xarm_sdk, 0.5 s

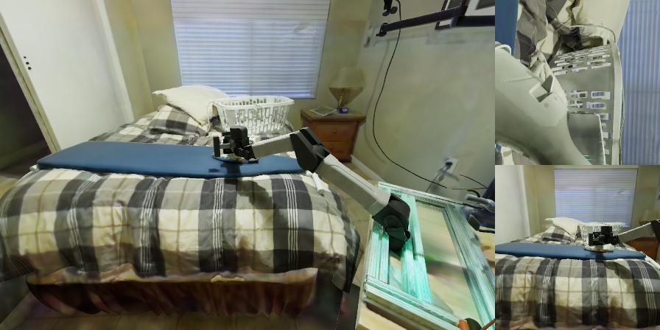R 682 -220 234, 76 -64 -9, 7 -7 100, 54. Camera 129 558 572, 48 -75 -46, -84 -54 1
arm.set_servo_cartesian([681.8, -219.7, 233.7, 95.4, -0.6, 49.8])
arm.set_gripper_position(620)

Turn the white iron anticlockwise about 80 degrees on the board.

arm.set_servo_cartesian([682.0, -219.7, 234.9, 95.2, -0.7, 49.8])
arm.set_gripper_position(165)
